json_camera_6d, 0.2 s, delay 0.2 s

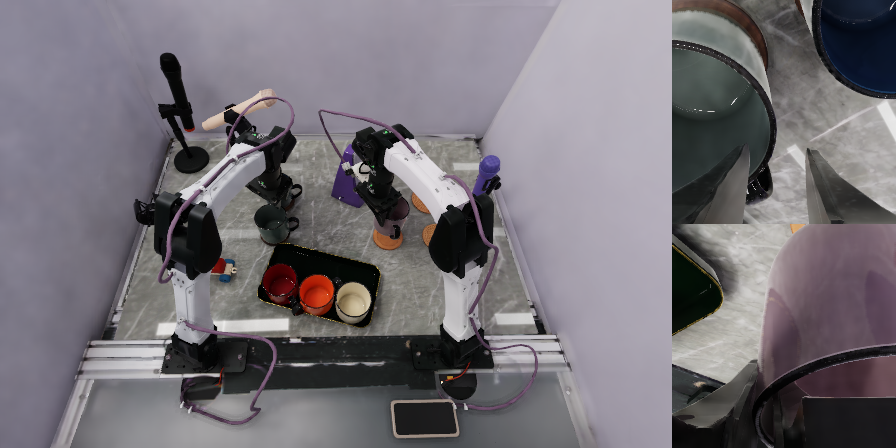R 119 -14 840, -4 55 83, 80 -48 36, 8. L -163 -65 893, -22 31 93, 51 -77 38, 30. Camera 858, 2 -51 -86
{"right": {"position": [0.119, -0.014, 0.840], "rotation": [-0.600, -0.680, 0.422, 0.799, -0.480, 0.363], "gripper": 0.008}, "left": {"position": [-0.163, -0.065, 0.893], "rotation": [-0.830, -0.557, -0.008, 0.513, -0.771, 0.377], "gripper": 0.030}}

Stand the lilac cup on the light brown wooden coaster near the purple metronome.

{"right": {"position": [0.144, -0.043, 0.853], "rotation": [-0.868, -0.436, 0.239, 0.496, -0.724, 0.479], "gripper": 0.000}, "left": {"position": [-0.163, -0.065, 0.893], "rotation": [-0.831, -0.556, -0.006, 0.513, -0.771, 0.376], "gripper": 0.030}}
